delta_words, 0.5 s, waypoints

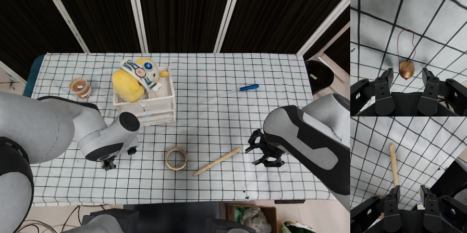R 280 712 134, -32 93 -18, 48 -1 -88, 35. L -293 844 143, -49 85 -20, 37 0 -93, 49. Camera 870, 1 93 37, 100 -1 0

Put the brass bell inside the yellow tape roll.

R open 1 L right 1 up 3 tipaway 0 close 49
